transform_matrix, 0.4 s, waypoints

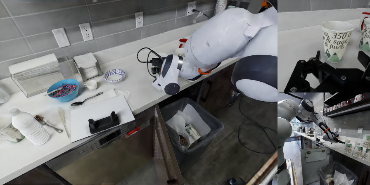R 781 -23 67, 83 -51 -23, -52 -85 3, 88. Camera 173 502 538, 66 -36 -66, -52 -85 -6
matrix: 0.206 -0.521 0.828 0.781 -0.097 -0.853 -0.513 -0.023 0.974 0.025 -0.226 0.067; gripper: 0.088

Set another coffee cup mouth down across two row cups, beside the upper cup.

matrix: 0.192 -0.533 0.824 0.840 -0.119 -0.846 -0.519 -0.058 0.974 0.001 -0.226 0.050
